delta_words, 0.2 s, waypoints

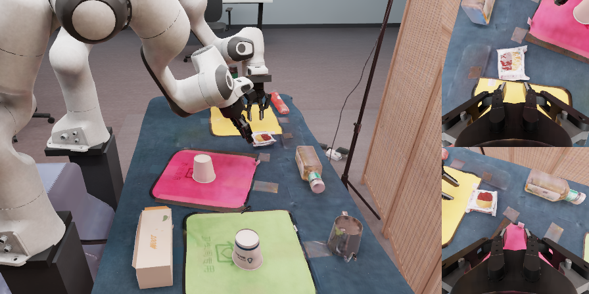R 87 547 962, 42 90 11, 36 -5 -93, 36. L 138 580 1179, 6 93 -35, -98 -1 -20, 36. Camera 659, 0 52 85, 100 0 0

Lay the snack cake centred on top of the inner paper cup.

R right 20 down 15 away 20 tipnear 1 ccw 13 tipleft 5 close 1 L right 0 tipaway 0 open 1
